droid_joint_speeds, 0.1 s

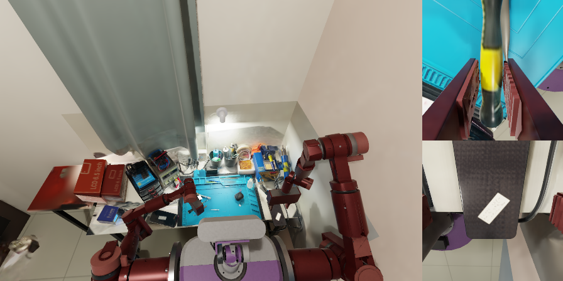R joints 38 96 75 113 35 26 -41, 340 -345 67, -10 0 -100, 5 -100 0, 88. L joints 37 80 -26 -107 -57 115 -24, 368 151 62, 0 1 -100, -84 -55 0, 17. Camera -100 40 1159, 68 -1 -74, -5 -100 -3

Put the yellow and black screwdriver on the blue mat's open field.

[0.00, 0.00, 0.00, 0.00, 0.00, 0.00, 0.00, 0.07, -0.05, 0.16, 0.02, 0.10, -0.02, 0.06, -0.14, 1.00]
